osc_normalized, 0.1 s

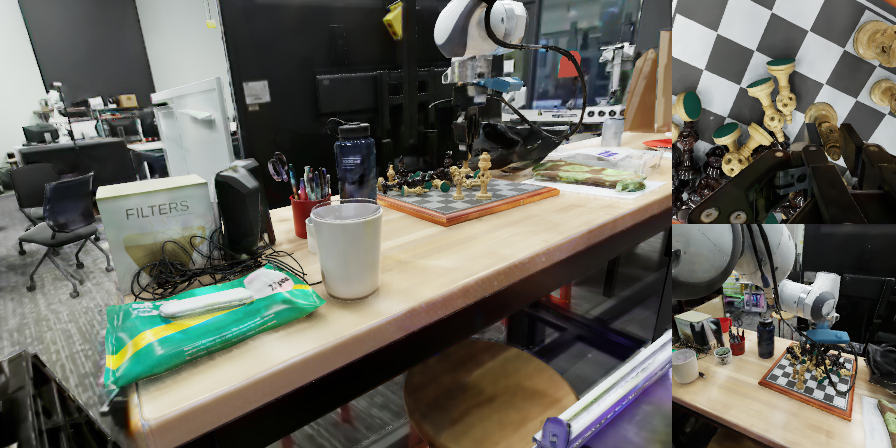R 559 -159 114, 2 1 -100, -38 92 0, 21. Camera -71 589 262, 82 -47 -31, -52 -85 -8

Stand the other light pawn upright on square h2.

[0.000, 0.000, 0.000, 0.000, 0.000, 0.000, 1.00]
